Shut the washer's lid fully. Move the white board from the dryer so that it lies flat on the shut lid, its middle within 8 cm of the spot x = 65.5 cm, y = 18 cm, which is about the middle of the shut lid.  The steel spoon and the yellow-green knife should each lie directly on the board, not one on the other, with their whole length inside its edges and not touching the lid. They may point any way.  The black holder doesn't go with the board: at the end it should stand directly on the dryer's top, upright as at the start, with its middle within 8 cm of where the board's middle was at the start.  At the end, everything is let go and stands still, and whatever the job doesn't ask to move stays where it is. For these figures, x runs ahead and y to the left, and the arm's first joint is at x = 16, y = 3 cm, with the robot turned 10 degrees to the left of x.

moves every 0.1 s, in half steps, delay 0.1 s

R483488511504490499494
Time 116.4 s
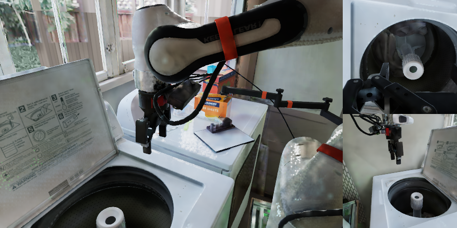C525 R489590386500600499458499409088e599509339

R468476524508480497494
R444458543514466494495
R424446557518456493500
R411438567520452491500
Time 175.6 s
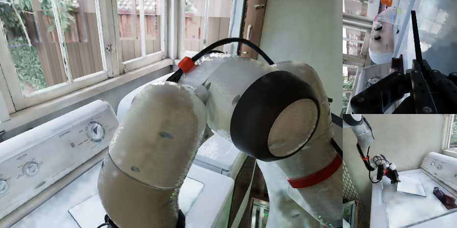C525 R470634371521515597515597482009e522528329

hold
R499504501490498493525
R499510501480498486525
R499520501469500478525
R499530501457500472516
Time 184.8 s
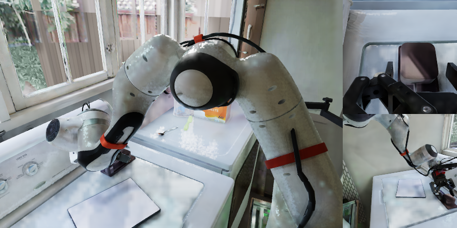C525 R451642446539570559583501444078e519530369

R500500500499500499460
R500500500499500499460
R500500500499500499460
R500500500499500499460
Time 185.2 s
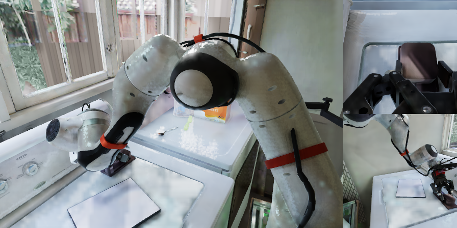C525 R451642446539570559583501444050e519530369

R500500500499500499460
R500500500499500499460
R500500500499500499460
hold
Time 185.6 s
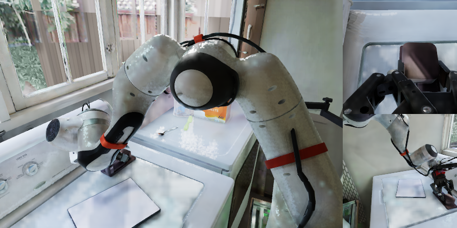C525 R451642446539570559583501444050e519530369

hold
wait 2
R506464503500504500490
R513426504500506500490
R537418514500518500490
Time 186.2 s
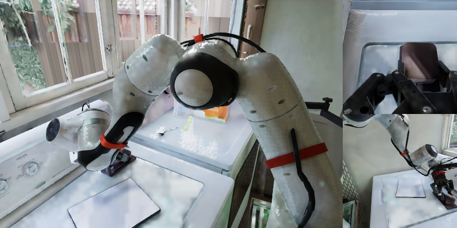C525 R452641447540570559583500444050e520529370

R560418522500528503490
R567434524500530503490
R577458528500534503490
R585476528501538501490
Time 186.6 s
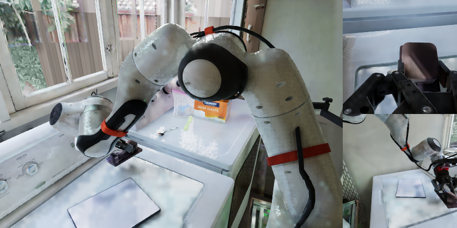C525 R461631450547571552575499433050e524526371

R582488525501536501490
R585490525504540501490
R588490525506542503490
R581488524506540503490
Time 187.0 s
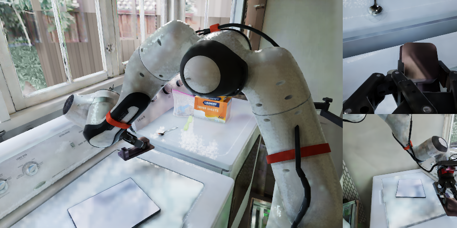C525 R473632455557571542561498421050e526525374

R582488525506540503490
R586488526506542503490
R581488524506540503490
R584488524507540504490
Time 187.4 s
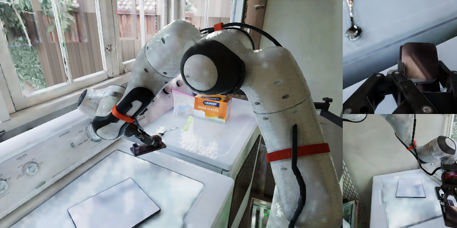C525 R486632459564571531546497411050e527525377

R585488525509542503490
R579488522507540501490
R582488522507542501490
R585488525507542501490
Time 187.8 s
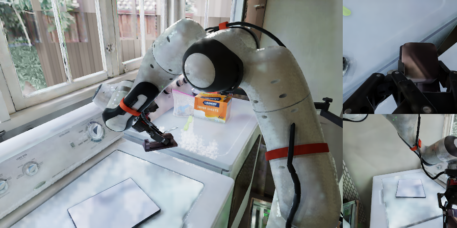C525 R498632464568571519529498404050e530525381

R577488525507540501490
R579490528506542500490
R579490528506544500490
R571490528507540499490
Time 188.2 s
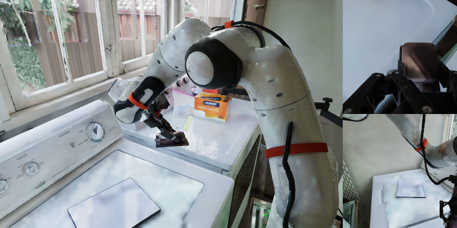C525 R511632467570571506511497401050e532525384

R572490532507542499490
R574492536507544499490
R567492535507542499490
R570492541508542497490
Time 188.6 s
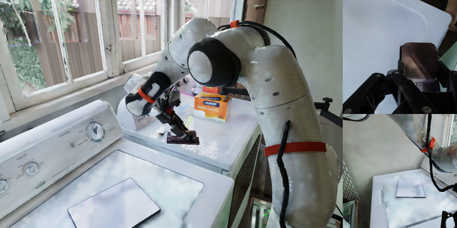C525 R524632471570571492492497400050e535526389

R572492541507544496490
R564492538507540496490
R568492539507542496490
R571492542507544496490
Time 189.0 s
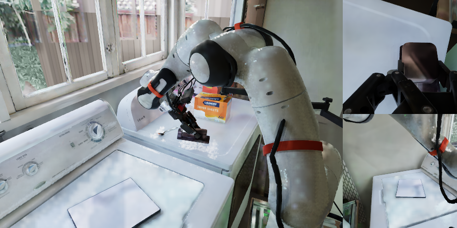C525 R536633475567571480474497404050e537528394

R565492539506542494490e496534538
R570492543506542494490e497538542
R571492545507542493490
R564492543507538493490
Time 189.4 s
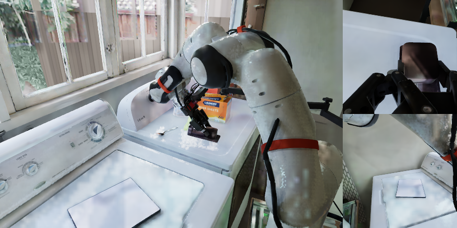C525 R548633479562571467456497410050e539531400

R568492545507540493490
R572490546506544494490
R567490543504542493490
R565502545504540493490
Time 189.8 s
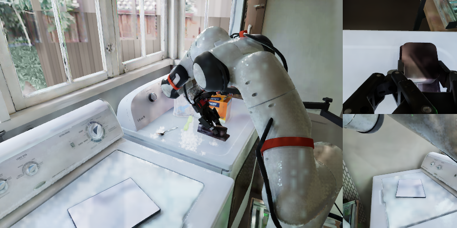C525 R560633483554571456440497420050e543536406

R558512543506536491490
R548518539506532491490
R533514532504524490490
R516516527504518490490
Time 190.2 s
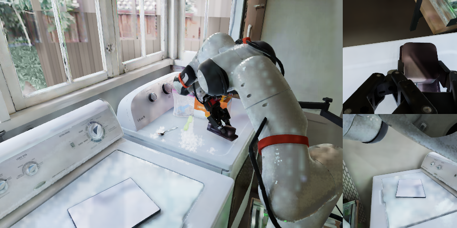C525 R570637487547571448429496430050e546541412

R503516523504512490490
R496516518506508491490
R493514516506506491490
R496510516506506491490
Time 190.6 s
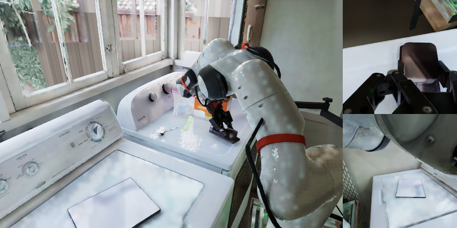C525 R571641487546571446427496432050e547545415

R497508517507506490490
R499510518508506491490
R499510518508506491490
R499508521508506494490
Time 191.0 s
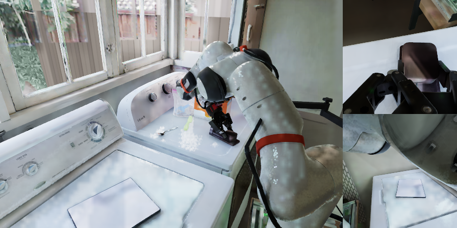C525 R571643487546570445426496433050e546547416

R499506521508506494490
R499504521508504494490
R499504521508504494490
R499504521508504494490
R499504521508504494490
R499504518508504494490
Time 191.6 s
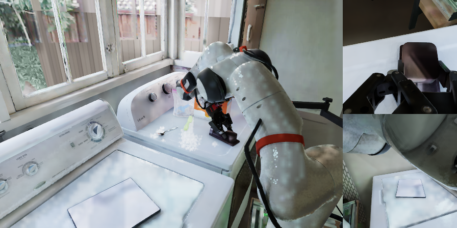C525 R571644488546570446425498434050e546548416

R500504514504502496490
R500504508
R499502504
hold
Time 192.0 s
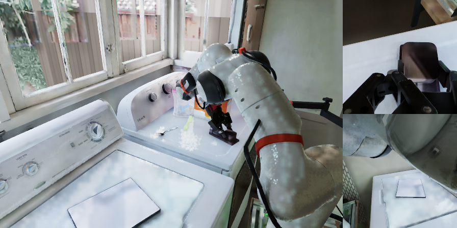C525 R571644490547571447425501434050e546549417

hold
R499502496
R499502496
R499502496
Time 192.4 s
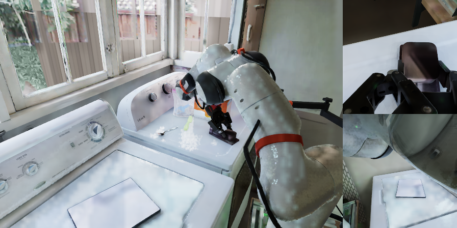C525 R571644490547570447425501434050e545549417

R499502496500500500528
R499502496500500500528
R499502496500500500528
R500500497500500500521
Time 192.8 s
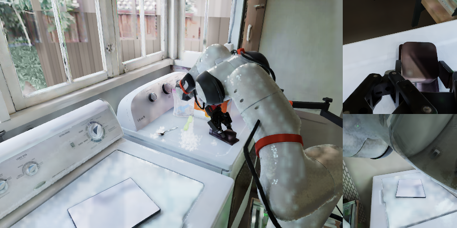C525 R570644490547570447425501434066e545549417

R503498497500500500512
R503496497
R503496497
R503496497
